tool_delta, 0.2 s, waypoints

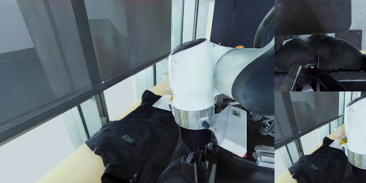R 141 373 252, 13 99 -9, -57 0 -82, 76. Camera 444, -4 41 91, 100 9 0

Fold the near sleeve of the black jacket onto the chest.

R473502474500514499462
